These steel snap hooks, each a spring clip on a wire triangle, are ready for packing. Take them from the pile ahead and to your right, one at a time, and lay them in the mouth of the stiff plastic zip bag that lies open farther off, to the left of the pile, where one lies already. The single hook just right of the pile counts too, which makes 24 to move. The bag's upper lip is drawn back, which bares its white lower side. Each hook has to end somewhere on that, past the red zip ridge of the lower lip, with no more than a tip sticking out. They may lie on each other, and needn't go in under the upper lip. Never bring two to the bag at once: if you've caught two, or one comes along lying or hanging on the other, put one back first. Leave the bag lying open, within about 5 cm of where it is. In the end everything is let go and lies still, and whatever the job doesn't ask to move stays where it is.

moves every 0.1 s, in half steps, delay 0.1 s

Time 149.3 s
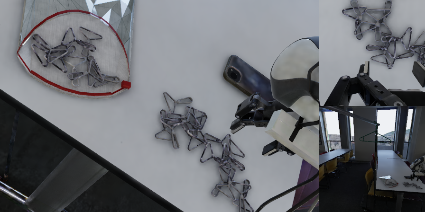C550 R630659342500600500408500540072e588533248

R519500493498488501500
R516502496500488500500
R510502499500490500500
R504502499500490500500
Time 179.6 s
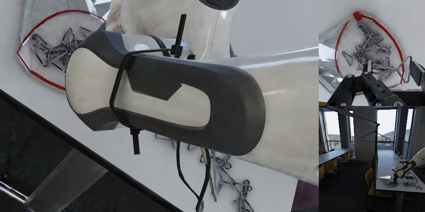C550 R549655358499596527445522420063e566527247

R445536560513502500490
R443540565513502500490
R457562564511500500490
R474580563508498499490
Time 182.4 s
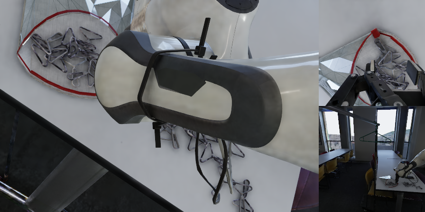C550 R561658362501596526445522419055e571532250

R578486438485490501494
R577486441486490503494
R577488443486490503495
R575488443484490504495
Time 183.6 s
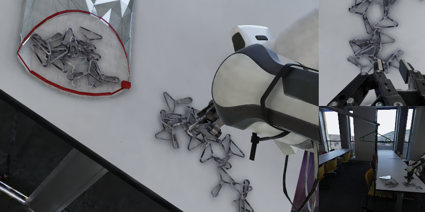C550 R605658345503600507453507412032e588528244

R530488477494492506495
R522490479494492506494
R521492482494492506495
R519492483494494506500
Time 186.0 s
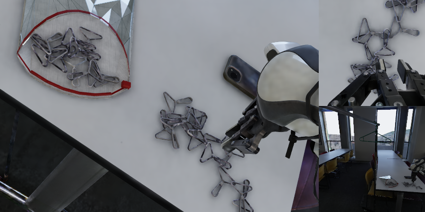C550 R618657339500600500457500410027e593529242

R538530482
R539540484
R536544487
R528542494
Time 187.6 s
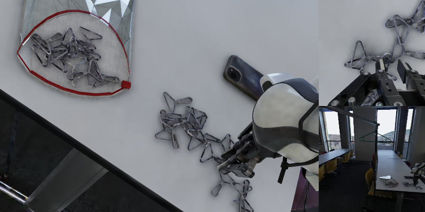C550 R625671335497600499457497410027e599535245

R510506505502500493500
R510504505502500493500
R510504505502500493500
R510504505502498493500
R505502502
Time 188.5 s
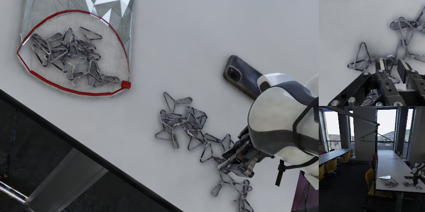C550 R626671336500600500458500409027e598536245

hold
hold
hold
R499500498501502502473
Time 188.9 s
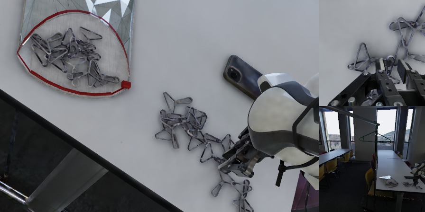C550 R626671336501600499458500409027e598536245

R499500498501500502473
R499500498501500502476
R499500498501500502487
R499500498501500502488
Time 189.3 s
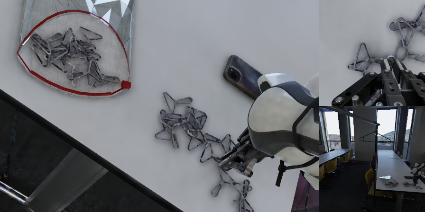C550 R626671336501600499457500410012e598536245

R499500498501500502488
R499500498501500502488
hold
R496500499
R496500499
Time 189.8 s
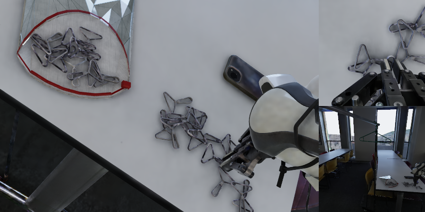C550 R627671335501600500457500410012e598536245

R496500499
R496492499
R496484499
R498468501
R499452498
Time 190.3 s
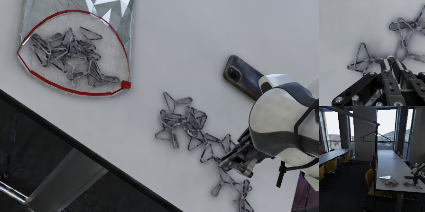C550 R626671336500600500457500410012e599535245

R491430493
R484416485
R461412469
R444414456
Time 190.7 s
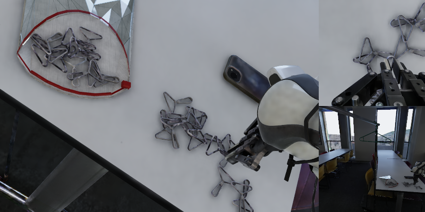C550 R626666337500600502457502410012e598533243

R437424448
R436434444
R456452454496502499490
R473466465496504499490
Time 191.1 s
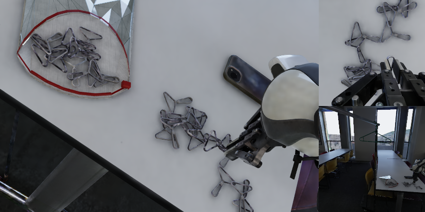C550 R617656333500600502459502409012e593525238

R487478475496504499490
R494484483496506499490
R496488489496506499490
R497486491496504499490
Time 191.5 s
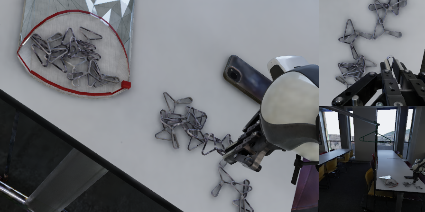C550 R615654331500600501459501409012e591522235

R497486492
R498488494
R499492496
hold
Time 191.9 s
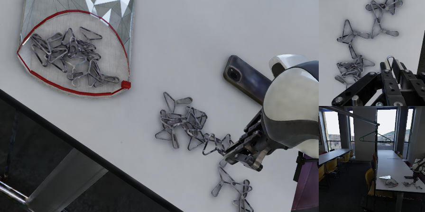C550 R615652330500600500458500409012e591521235

hold
R502504499
R503504501
hold
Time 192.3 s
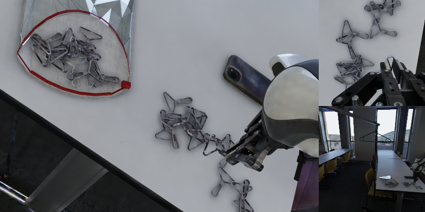C550 R615652329500600499457499410012e590521234

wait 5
R486504507502506499490
R471504513502510499490
R444506522503520501490
R423506529504528501490
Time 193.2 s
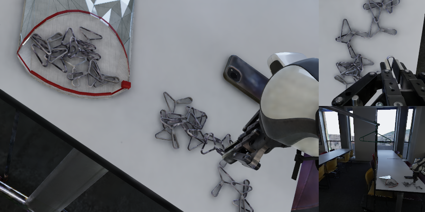C550 R613652330500600499454499411012e589521235

R439506524504522501490
R435508527504524501490
R434508528506528500490
R429510532506532500490
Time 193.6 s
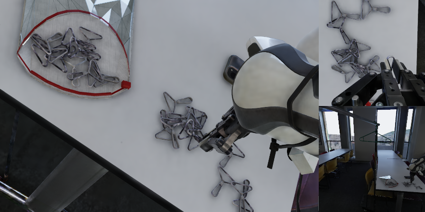C550 R601652333500600499444499417012e585521237

R419510535506534500490
R415512537506536500490
R416514539506536500490
R417514540506536500490
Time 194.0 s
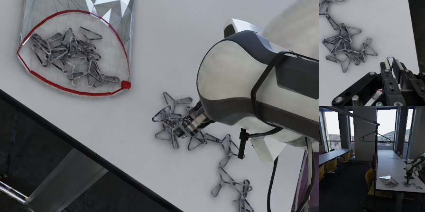C550 R588652337500600501431501427012e580521238

R416514543507536502490
R417514547507536502490
R418514550507536502490
R420516554505536502490
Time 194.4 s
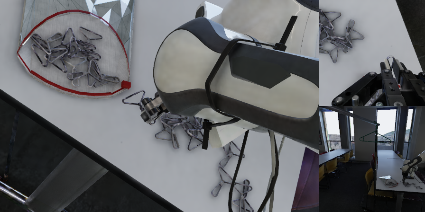C550 R574653340500600503419502441012e575522241

R418516557505536502490
R421518564505536502490
R424520567505536502490
R426522571505536502490
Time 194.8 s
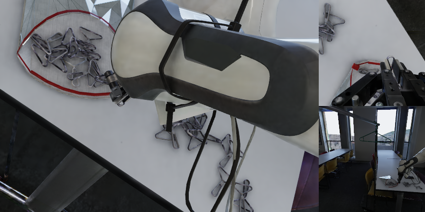C550 R561653346500600505410502456012e569525244

R432526577503536503490
R437528584503536501490
R442528587503536501490
R455536595501534502490
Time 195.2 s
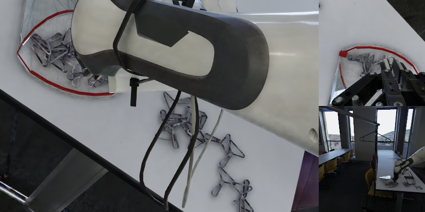C550 R549655355499600508404502473012e564530249

R465544599501530502490
R477548597501526502490
R489558595501518502490
R499564592498510501490
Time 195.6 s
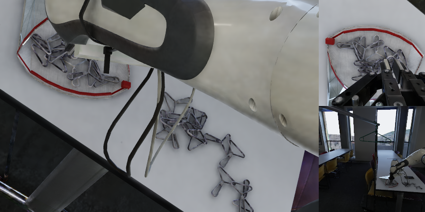C550 R543658366499600509401501486012e560540256

R504558575
R505550562
R503538544
R502528529
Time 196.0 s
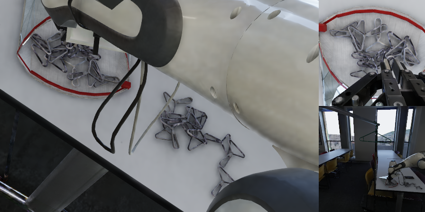C550 R543665375499600508401500489012e559551262

R503520520
R505516513
R506512511500502500514
R507510508499502498510
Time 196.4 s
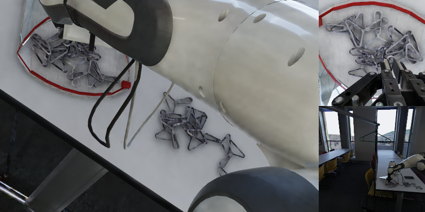C550 R542667377499600509401500489012e559554263

R506508506499502498510
R506508506
R505496502
R504482499
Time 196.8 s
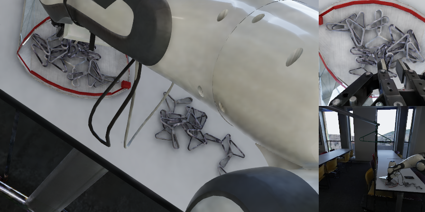C550 R543666378499600509401500489022e559555263

R504468475
R505456449
R516452420497504499500
R526452399496506499500
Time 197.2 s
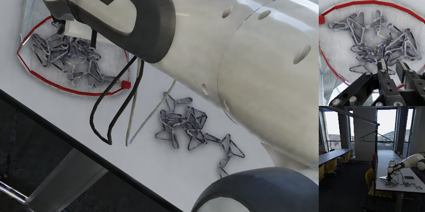C550 R542663377500600509401501489022e559552262

R532456393498506501500
R551466393498506501500
R564474394498506501500
R574480399498506501500
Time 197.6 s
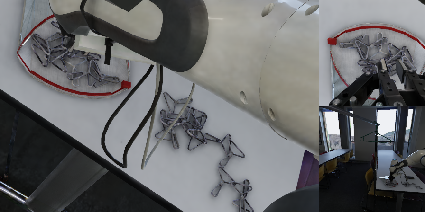C550 R546658366500600507400501492022e560540256

R581484405
R582486413501504502500
R582488420
R584490427501500502500
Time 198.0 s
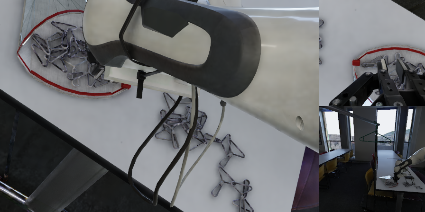C550 R558657355501600505400501497022e564532251

R587492435501500502500
R587492441
R587494446501500502509
R586494450501500502509
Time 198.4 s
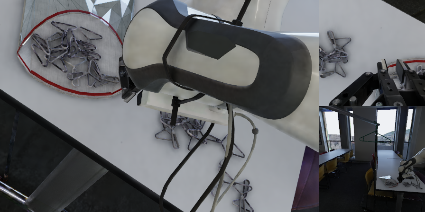C550 R572657348501600504400501500023e569527247

R585494453501498502507
R586496454501498502500
R586496456501498502500
R587496458501500502500
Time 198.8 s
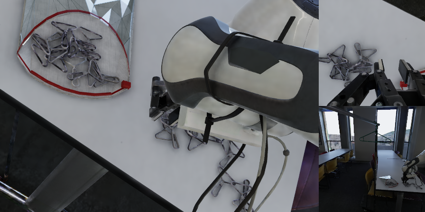C550 R586657342501600502400501502031e574525245

R585496459
R585496459503498501500
R584496457503498501500
R585496459503500501500
